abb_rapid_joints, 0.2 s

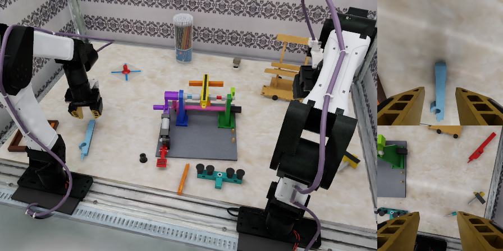R joints -15 66 77 -78 -11 -24, 234 -334 248, 41 8 -91, 18 -98 0, 47. L joints 4 85 50 -54 1 -14, 234 308 53, 0 0 -100, 26 -96 0, 38. Camera -433 -181 755, 69 17 -70, 23 -97 -1
T_ROB_R: MoveAbsJ [-15.2,66.0,77.1,-78.2,-10.6,-24.2], vmax, fine, tool0;
T_ROB_R: g_MoveTo 47.3;
T_ROB_L: MoveAbsJ [3.6,85.2,50.2,-54.4,0.9,-13.5], vmax, fine, tool0;
T_ROB_L: g_MoveTo 38.4;

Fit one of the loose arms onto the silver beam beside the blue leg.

T_ROB_R: g_MoveTo 47.7;
T_ROB_L: MoveAbsJ [2.4,87.5,48.0,-49.9,-0.5,-14.8], vmax, fine, tool0;
T_ROB_L: g_MoveTo 39.2;
